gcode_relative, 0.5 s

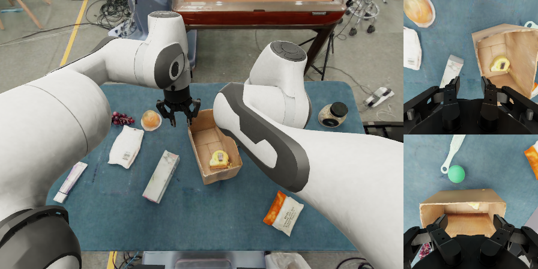R 521 -108 231, -6 17 -98, -95 -31 0, 85. L 559 67 220, -31 -4 -95, 4 -100 3, 40. Camera 230 -15 859, 41 2 -91, 2 -100 -1

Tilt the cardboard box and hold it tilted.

T1 G91 G1 X-0.7 Y0.2 Z0.2 A0.1 B0.1 C0.0 S85.0
T2 G91 G1 X13.9 Y-11.8 Z-7.5 A1.1 B1.1 C5.7 S40.0
